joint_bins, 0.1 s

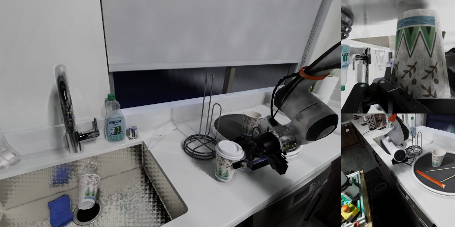R joints -6 15 4 -141 90 114 -154, 479 190 96, 21 91 -35, -97 24 3, 76. Camera 135 556 462, 84 -36 -41, -37 -93 4

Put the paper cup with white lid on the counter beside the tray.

128 129 128 128 129 128 127 165
